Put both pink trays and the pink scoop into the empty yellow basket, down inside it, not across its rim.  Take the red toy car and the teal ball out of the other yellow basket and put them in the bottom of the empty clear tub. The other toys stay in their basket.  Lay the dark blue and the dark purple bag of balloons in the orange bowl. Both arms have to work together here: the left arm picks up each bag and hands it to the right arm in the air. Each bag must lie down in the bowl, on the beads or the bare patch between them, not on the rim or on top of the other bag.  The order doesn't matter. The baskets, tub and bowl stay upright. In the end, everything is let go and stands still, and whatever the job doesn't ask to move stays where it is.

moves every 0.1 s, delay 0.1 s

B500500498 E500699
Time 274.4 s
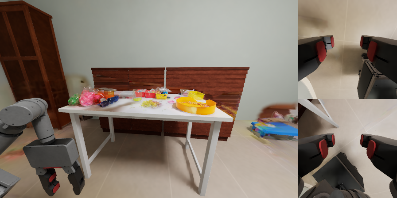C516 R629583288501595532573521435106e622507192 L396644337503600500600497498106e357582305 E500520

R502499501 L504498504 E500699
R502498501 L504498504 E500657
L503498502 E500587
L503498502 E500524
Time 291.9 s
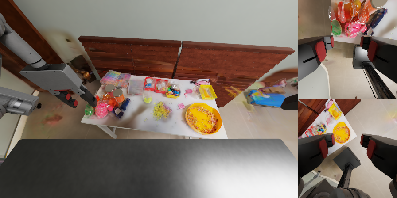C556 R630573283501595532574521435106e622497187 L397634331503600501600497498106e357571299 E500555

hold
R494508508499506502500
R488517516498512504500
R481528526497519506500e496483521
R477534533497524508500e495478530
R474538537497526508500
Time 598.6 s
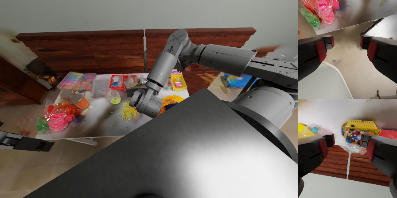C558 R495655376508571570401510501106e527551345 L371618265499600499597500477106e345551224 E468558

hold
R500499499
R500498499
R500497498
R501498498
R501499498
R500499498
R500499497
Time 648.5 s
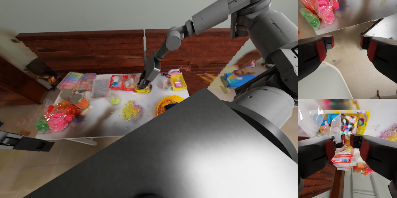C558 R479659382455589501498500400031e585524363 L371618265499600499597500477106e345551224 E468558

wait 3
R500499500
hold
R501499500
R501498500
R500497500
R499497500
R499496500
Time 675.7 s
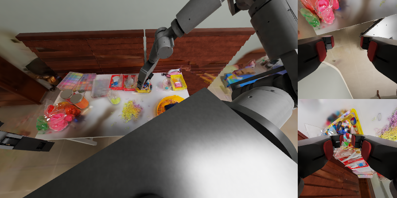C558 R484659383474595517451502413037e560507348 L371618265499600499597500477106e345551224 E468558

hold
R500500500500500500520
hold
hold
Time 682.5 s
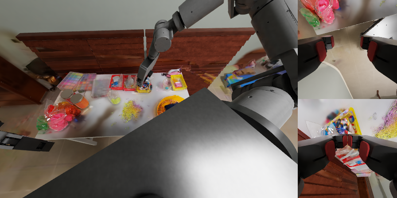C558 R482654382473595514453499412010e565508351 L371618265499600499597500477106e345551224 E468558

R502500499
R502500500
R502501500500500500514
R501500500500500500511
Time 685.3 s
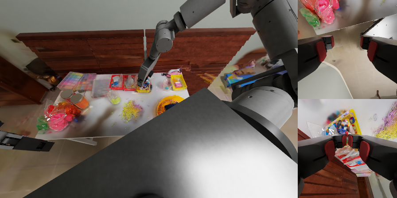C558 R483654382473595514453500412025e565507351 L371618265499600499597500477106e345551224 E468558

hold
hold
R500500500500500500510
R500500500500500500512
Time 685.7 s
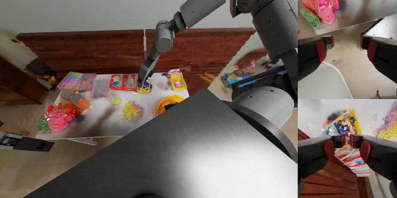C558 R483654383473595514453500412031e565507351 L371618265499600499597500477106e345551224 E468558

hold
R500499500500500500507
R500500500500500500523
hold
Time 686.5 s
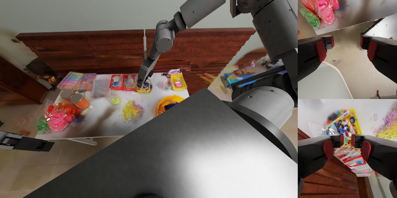C558 R483654383473595514453500412025e565507351 L371618265499600499597500477106e345551224 E468558

R500500500500500500515
hold
hold
R500500500500500500513
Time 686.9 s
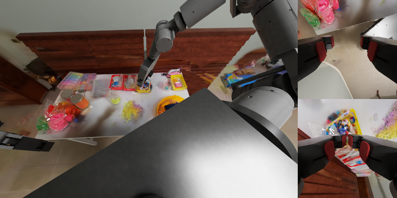C558 R483654383473595514453500412025e565507350 L371618265499600499597500477106e345551224 E468558

R500500500500500500509
hold
R500500500500500500509
R500500500500500500515
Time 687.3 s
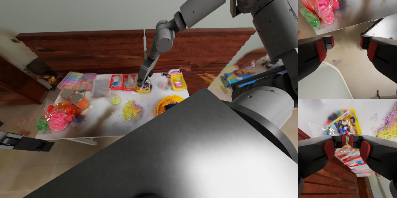C558 R483654383473595514453500412030e565507350 L371618265499600499597500477106e345551224 E468558

hold
R500500500500500500507
R499500500500500500517
hold
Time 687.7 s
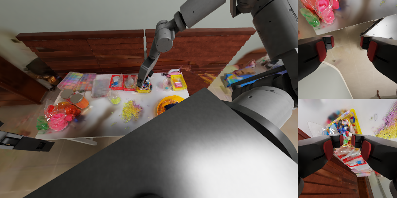C558 R483654383473595514453500412034e565507350 L371618265499600499597500477106e345551224 E468558

hold
R500500500500500500523
hold
R500500500500500500505
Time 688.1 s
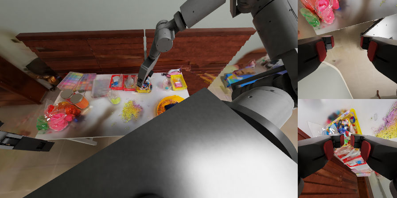C558 R483654383473595514453500412021e565507350 L371618265499600499597500477106e345551224 E468558

R500500500500500500525
hold
hold
R500500500500500500514
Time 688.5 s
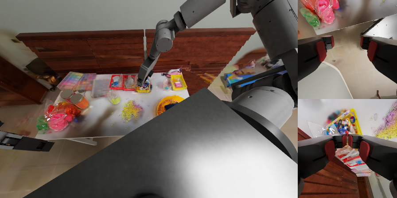C558 R483654383473595515453500412024e565507350 L371618265499600499597500477106e345551224 E468558

R500500500500500500509
hold
R500499500500500500506
R500500500500500500518
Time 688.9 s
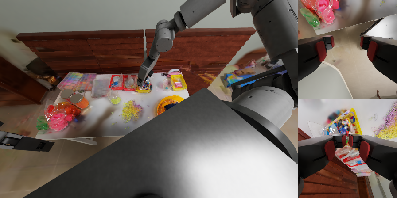C558 R483654383473595515453500412028e565507350 L371618265499600499597500477106e345551224 E468558

hold
hold
R500500500500500500526
hold
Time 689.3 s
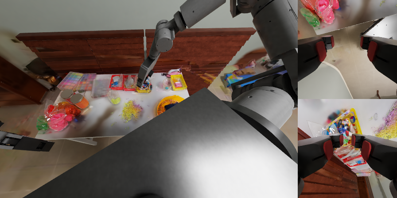C558 R483654383473595515453500412036e565507350 L371618265499600499597500477106e345551224 E468558

hold
R500500500500500500520
hold
hold
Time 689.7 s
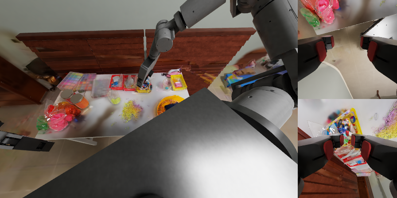C558 R483654383473595515453500412036e565507350 L371618265499600499597500477106e345551224 E468558

R500499500500500500514
R500499500500500500507
R503490498
R506480496500500500510
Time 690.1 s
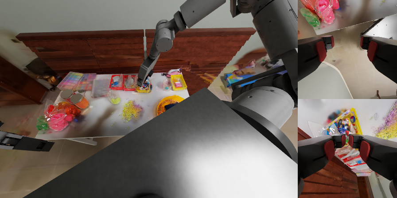C558 R484654383473595514453500412023e566506350 L371618265499600499597500477106e345551224 E468558

R522482486500501500511
R536488478
R544495474500500500507
R545498473501500500523
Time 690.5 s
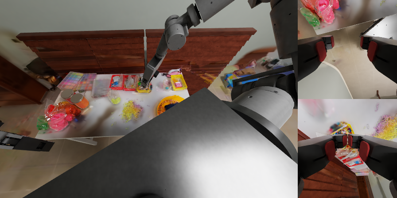C558 R495649375473595514452499412026e573499345 L371618265499600499597500477106e345551224 E468558

R540509475e501476470
R534519479e481481469
R519531489500499500520
R506538496
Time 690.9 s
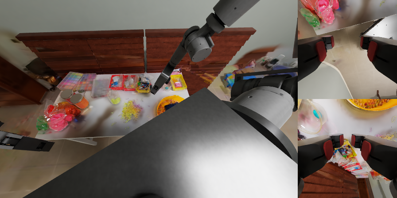C558 R510654366473595515451500413037e572491334 L371618265499600499597500477106e345551224 E468558

R500533499
R500525500500500500517e459518495
R499513500e486510503
R501504500
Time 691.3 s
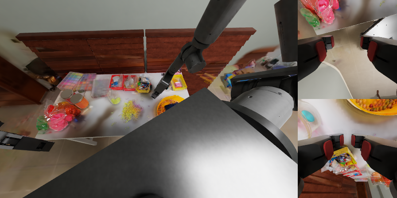C558 R511667365473595514453500412026e549495328 L371618265499600499597500477106e345551224 E468558

R500500500500500500515
R500500500500500500510
hold
R500500500500500500510
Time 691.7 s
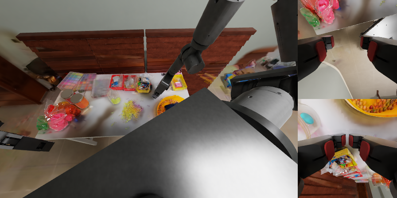C558 R511667365473595514452500412020e549496329 L371618265499600499597500477106e345551224 E468558

R500500500500500500507
hold
R500500500500500500508
R500500500500500500517
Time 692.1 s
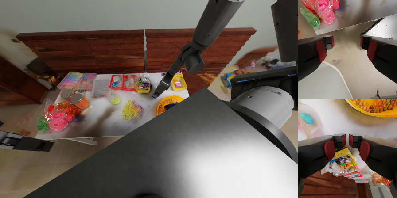C558 R512667365473595514452500412029e549496329 L371618265499600499597500477106e345551224 E468558

hold
R499499500500500500508
R499500500500500500517
hold
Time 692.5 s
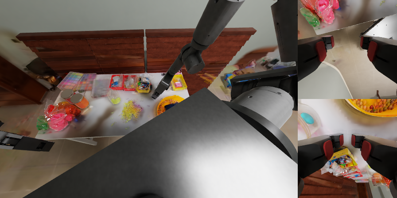C558 R511667365473595514452500412033e549496329 L371618265499600499597500477106e345551224 E468558

R500500500500500500507
R500499500500500500518
hold
R500500500500500500507
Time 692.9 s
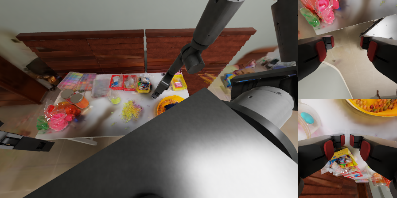C558 R511667365473595514452500412019e549496329 L371618265499600499597500477106e345551224 E468558

R500500500500500500524
hold
hold
R500500500500500500527
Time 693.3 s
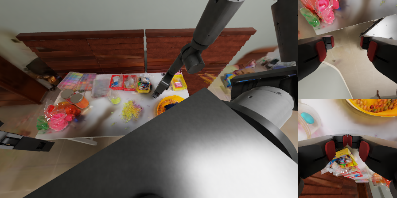C558 R511667365474595514452500412024e549496329 L371618265499600499597500477106e345551224 E468558

hold
hold
R500500500500500500518
R500500500500500500495
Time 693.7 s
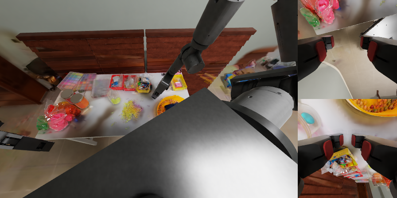C558 R512667365474595514452500412038e549496329 L371618265499600499597500477106e345551224 E468558

hold
R500500500500500500515
hold
hold
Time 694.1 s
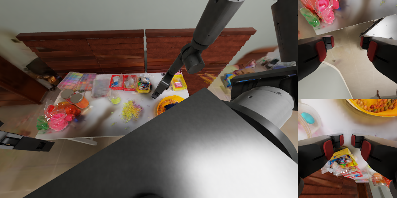C558 R512667365474595514452500412028e549496329 L371618265499600499597500477106e345551224 E468558

R500500500500500500511
R500500500500500500510
R500501500
R500502500500500500509
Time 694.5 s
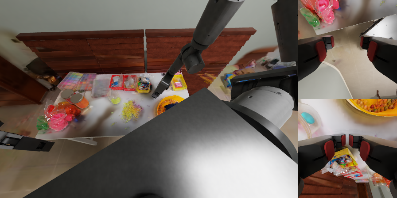C558 R511667365473595514452500412023e549496329 L371618265499600499597500477106e345551224 E468558

R500502499500500500511
R501502500
R500502500501500500508
R501502500500500500523
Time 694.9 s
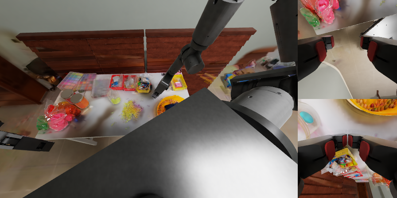C558 R511668366473595515452500412026e548497328 L371618265499600499597500477106e345551224 E468558

R500502501e499502502
R501502500
R500502500501500500526
R500502500
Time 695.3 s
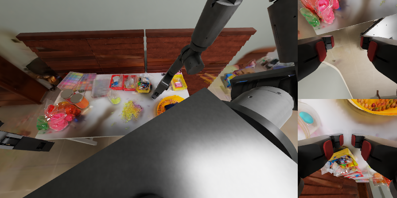C558 R511668366473595515452500412036e546498328 L371618265499600499597500477106e345551224 E468558

R501503500e502501504
R501502500500500500520e505500507
R500500500500500500500
R500500500
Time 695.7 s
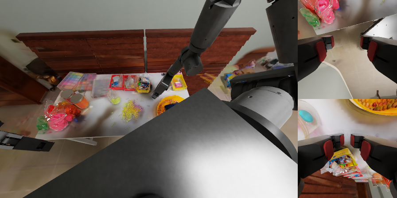C558 R511668366473595516453501412022e545498327 L371618265499600499597500477106e345551224 E468558

R501501500500500500524
hold
hold
R501500500500500500517
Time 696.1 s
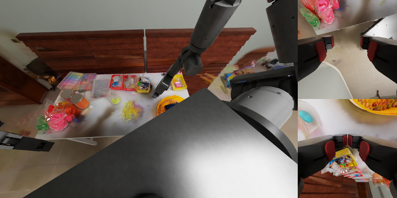C558 R511668366472595516452501412012e545498327 L371618265499600499597500477106e345551224 E468558

hold
hold
R500500500500500500518
hold
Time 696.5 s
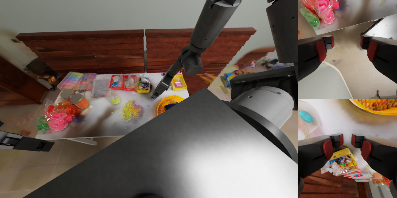C558 R511668366473595516452501412037e545498327 L371618265499600499597500477106e345551224 E468558

hold
R500500500500500500518
hold
hold
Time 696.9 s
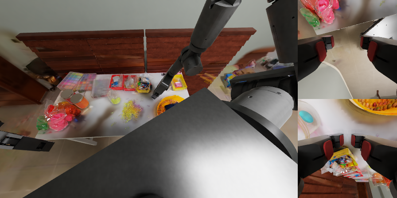C558 R511668366473595516452501412024e545498327 L371618265499600499597500477106e345551224 E468558

R500500500500500500518
hold
hold
R500500500500500499518
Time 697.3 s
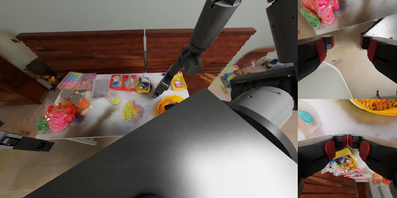C558 R511668366472595516452501412025e545498327 L371618265499600499597500477106e345551224 E468558

hold
hold
R500500500500500500517
hold
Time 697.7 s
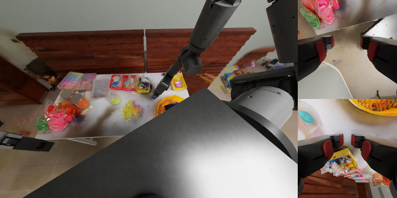C558 R511669366473595516452501412037e545498327 L371618265499600499597500477106e345551224 E468558

hold
R500500500500500500518
hold
hold
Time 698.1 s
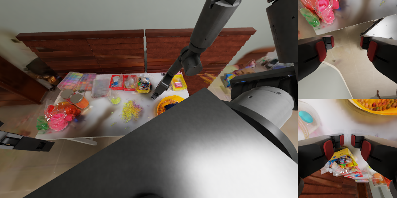C558 R511668366473595516452501412023e545498327 L371618265499600499597500477106e345551224 E468558

R500500500500500500520
hold
hold
R500500500500500500518
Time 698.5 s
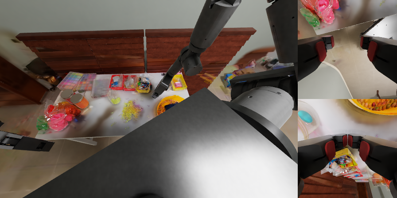C558 R511668366473595516452501412024e545498327 L371618265499600499597500477106e345551224 E468558

hold
hold
R500499500500500500518
hold
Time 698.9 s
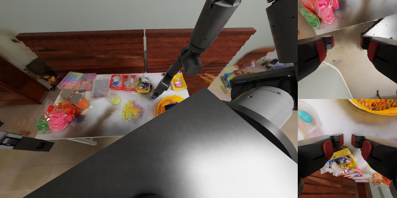C558 R511669366473595516452501412037e545498327 L371618265499600499597500477106e345551224 E468558

hold
R500500500500500500519
hold
hold
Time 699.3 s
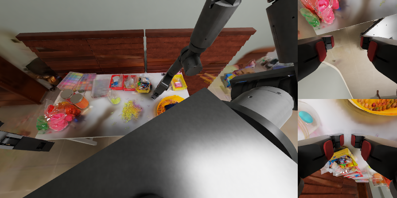C558 R511668366473595516452501412023e545498327 L371618265499600499597500477106e345551224 E468558

R500500500500500500520
hold
hold
R500500500500500500517
